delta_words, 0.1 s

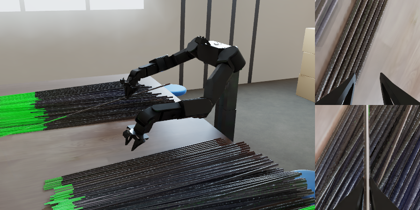R -213 697 2072, -35 87 -34, -69 0 72, 9. L -133 707 1355, -47 88 4, -70 -40 59, 41. Camera 805, 0 34 94, 100 0 0

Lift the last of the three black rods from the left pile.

R left 32 up 1 near 17 tipnear 1 cw 5 tipleft 1 close 9 L right 1 down 5 away 8 tipnear 4 cw 5 tipright 3 close 1
